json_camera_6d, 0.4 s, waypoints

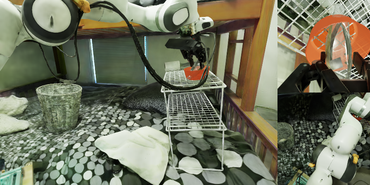R 279 -130 751, 38 73 56, -58 -29 76, 52. Camera 544, -4 -95 -30
{"arm": {"position": [0.279, -0.130, 0.751], "rotation": [-0.721, 0.617, -0.317, -0.580, -0.285, 0.763], "gripper": 0.052}}

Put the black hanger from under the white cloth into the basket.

{"arm": {"position": [0.273, -0.138, 0.745], "rotation": [-0.721, 0.617, -0.316, -0.580, -0.287, 0.763], "gripper": 0.063}}
